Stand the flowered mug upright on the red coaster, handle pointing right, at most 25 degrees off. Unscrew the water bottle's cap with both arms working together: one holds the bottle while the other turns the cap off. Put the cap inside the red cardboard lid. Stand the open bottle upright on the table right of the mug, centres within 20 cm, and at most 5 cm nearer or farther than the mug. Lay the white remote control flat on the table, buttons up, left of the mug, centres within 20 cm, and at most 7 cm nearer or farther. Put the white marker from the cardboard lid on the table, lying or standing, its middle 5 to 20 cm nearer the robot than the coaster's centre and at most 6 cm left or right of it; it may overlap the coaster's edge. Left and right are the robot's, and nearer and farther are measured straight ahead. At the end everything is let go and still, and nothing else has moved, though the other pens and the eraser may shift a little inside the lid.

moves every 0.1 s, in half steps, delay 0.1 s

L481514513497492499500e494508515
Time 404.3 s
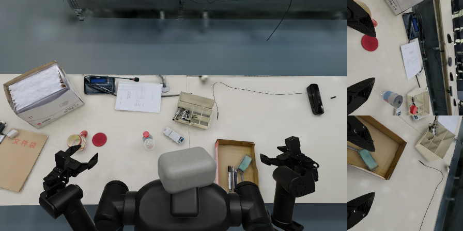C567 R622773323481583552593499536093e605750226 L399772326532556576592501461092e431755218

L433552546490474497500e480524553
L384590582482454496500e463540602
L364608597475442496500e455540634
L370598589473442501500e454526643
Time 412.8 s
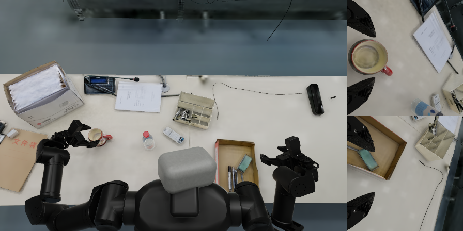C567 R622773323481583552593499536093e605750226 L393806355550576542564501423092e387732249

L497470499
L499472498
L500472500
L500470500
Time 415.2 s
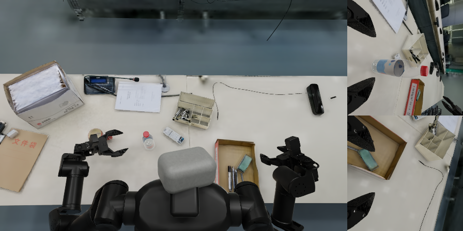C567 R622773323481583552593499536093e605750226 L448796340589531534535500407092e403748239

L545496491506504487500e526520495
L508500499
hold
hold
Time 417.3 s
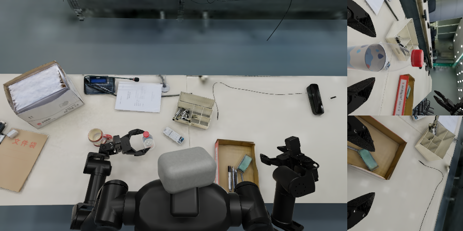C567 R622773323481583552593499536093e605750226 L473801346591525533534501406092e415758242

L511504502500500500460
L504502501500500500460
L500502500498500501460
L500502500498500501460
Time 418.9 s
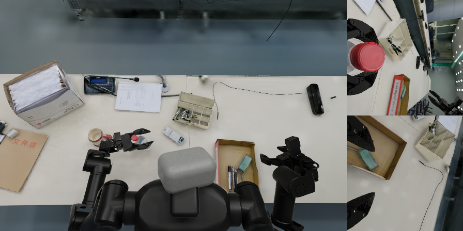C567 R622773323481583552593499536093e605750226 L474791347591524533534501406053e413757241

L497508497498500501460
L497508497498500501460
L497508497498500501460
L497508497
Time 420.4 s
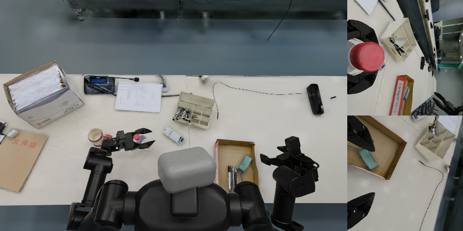C567 R622773323481583552593499536093e605750226 L477793348589532533534501406052e412756242

L511512501495500510490
L510512499497502510490
L508510497498502507490
L506510498496500506490
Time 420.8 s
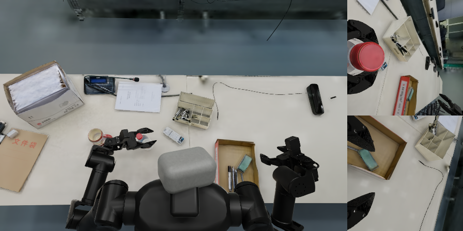C567 R622773323481583552593499536093e605750226 L479794348587537532534502406052e411756243

L506510500496500506490
L506510498496500508490
L506510498496500508490
L506510498496500508490
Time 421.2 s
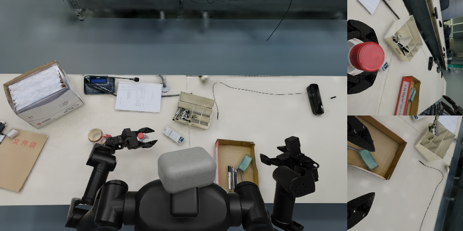C567 R622773323481583552593499536093e605750226 L480795349585541532534501406052e411756244

L506510500498500505490
L506508498498502505490
L506510498498500505490
L506510498498500507490
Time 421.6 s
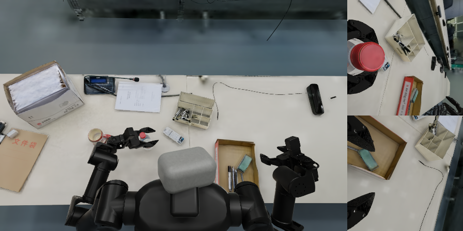C567 R622773323481583552593499536093e605750226 L481795349584544531534502406052e410756245

L506510500496500508490
L504510501496500506490
L504510499498500505490
L503508497
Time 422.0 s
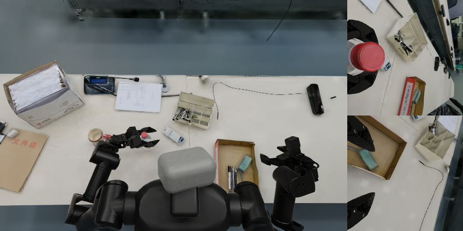C567 R622773323481583552593499536093e605750226 L482796349582548531534502406052e410756246

L501506497
L499506498
L499506496
L499506496
L499506496
L499506496
L499506496
L499506496
L499506496
L499506496
L499506496
L499506496
L499504496499500503514
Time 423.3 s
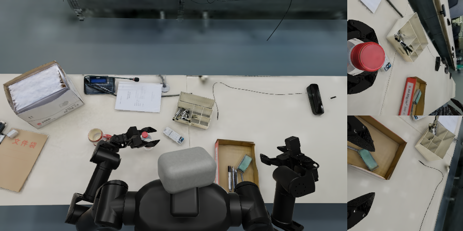C567 R622773323481583552593499536093e605750226 L483796349582548531534502406052e410756246

L499500496499500503505
L499500496498502501539
L504494501500502500535
L503494503502500499527
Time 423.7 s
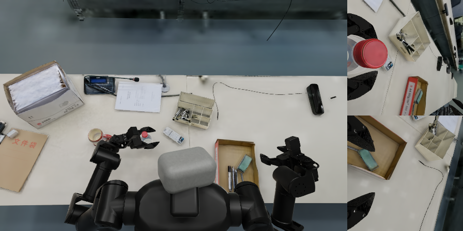C567 R622773323481583552593499536093e605750226 L482798348582550530534500406081e410756246

L503492503502500499511
L503492501
L503492501
L501492502
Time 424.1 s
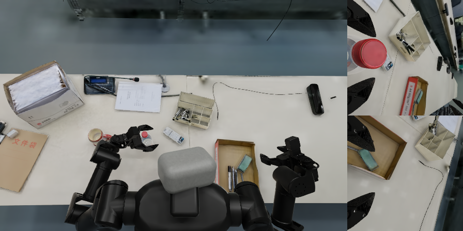C567 R622773323481583552593499536093e605750226 L482797349581550530534501406092e410756246

L501494502
L491500499502500495500
L484506497504500488500
L477516495502498489500
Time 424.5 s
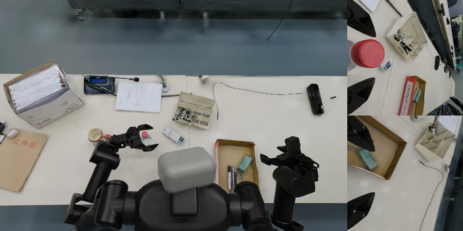C567 R622773323481583552593499536093e605750226 L481796349584545530533502406092e410756245

L478516493501498489500
L483512493501500491500
L484514495501498491500
L489510498500498494500
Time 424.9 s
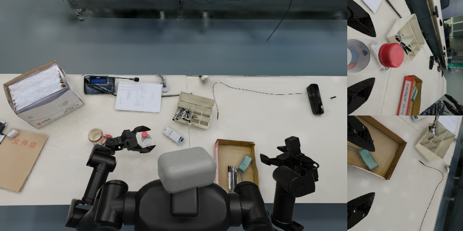C567 R622773323481583552593499536093e605750226 L478798348587538532533502406092e411756243

L488510496500498494500
L489504498502500493500
L488510496
L490508497501500496500
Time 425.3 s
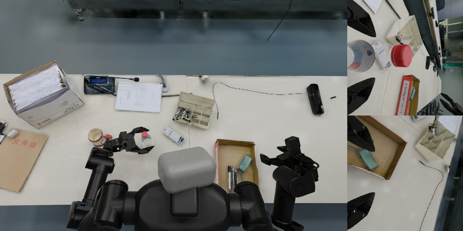C567 R622773323481583552593499536093e605750226 L476799347588535532534501406092e412756242

L492506496502500493500
L491508499
L491506499501498496500
L491504499
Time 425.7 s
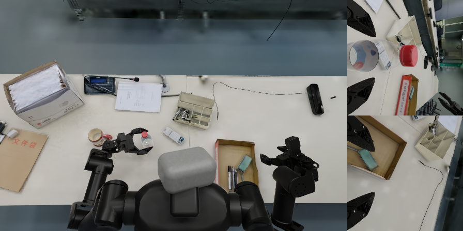C567 R622773323481583552593499536093e605750226 L475800346589531532534501406092e413757242

L491506499501498496500
L490506497500500494500
L490508497
L492506501501498496500
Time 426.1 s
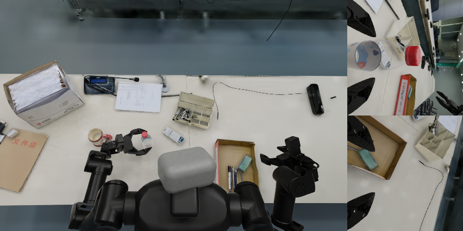C567 R622773323481583552593499536093e605750226 L473801346590528532534500406092e414757242

L494502500502498495500
L493506498501500496500
L494504500
L496502501
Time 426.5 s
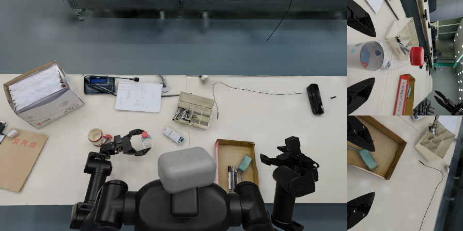C567 R622773323481583552593499536093e605750226 L472801345591525533534500406092e414758243

hold
hold
L500500500500500500460
L500500500500500500460
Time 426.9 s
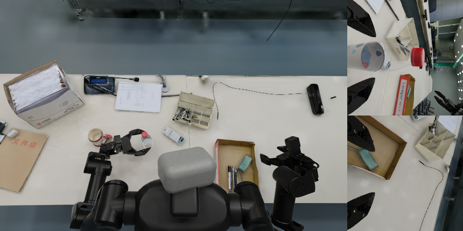C567 R622773323481583552593499536093e605750226 L472801345591525533534500406087e414758243

L500500500500500500460
L500500500500500500460
L500500500500500500460
L500500500500500500460
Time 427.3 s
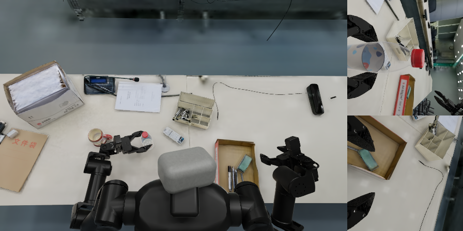C567 R622773323481583552593499536093e605750226 L472801345591525533534501406061e414758243

L500500500500500500460
L500488500
L500476500
L500466500
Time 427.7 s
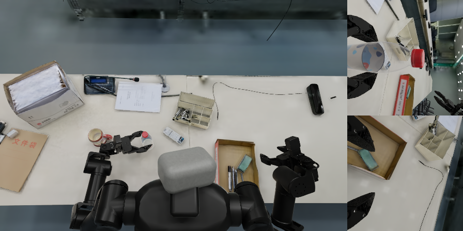C567 R622773323481583552593499536093e605750226 L472799345591525533534500406061e414757242

L498466501
L498468501
L500468500
L500480500
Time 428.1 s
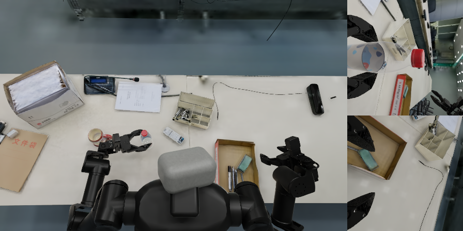C567 R622773323481583552593499536093e605750226 L472793345591525533534500406061e412756241

L500492500
hold
hold
L531508491e511504494
L610526469496502501490e536516481
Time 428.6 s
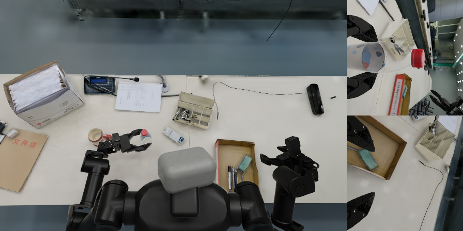C567 R622773323481583552593499536093e605750226 L473793346590526534535501406061e414757239

L697530439494506500490e567528466
L740500424499506496490e585528458
L718464433504502492490e581522459
L647452454506500492490e558512472
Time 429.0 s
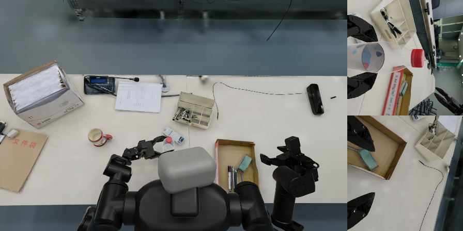C567 R622773323481583552593499536093e605750226 L513796334590527533534500406061e424760234

L562470479e525504487
L515492495
hold
hold
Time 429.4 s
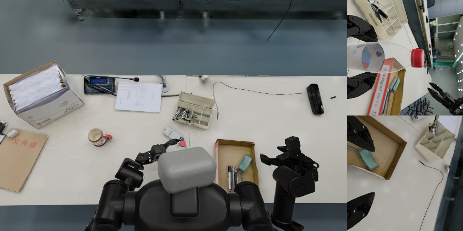C567 R622773323481583552593499536093e604750226 L521793332591525533534501406061e430761231

hold
R495500504e499502503
R482500515503496503500e499506511
R462496530506490506500e498510520
R444494545508486510500e498516532
R423490560511480513500e497520547
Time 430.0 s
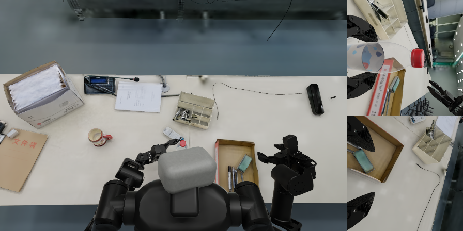C567 R615772328475581554591501541093e604752230 L521792332591525533534501406061e430761231

R406484570512476515500e496522556
R391476576514472516500e496524567
R372464578516468516500e492522575
R359454576518464515500e491520584
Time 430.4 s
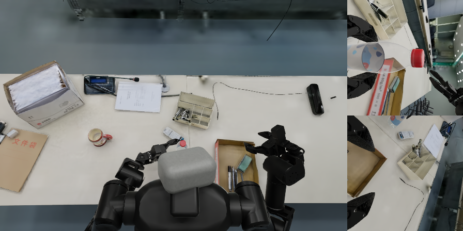C567 R593768343456572554581506558093e603756243 L521792332591525533534501406061e430761231

R343442573518460515500e490514592
R334432564520456514500e490508601
R327424551520452510500e488500606
R328420534519450506500e487492610
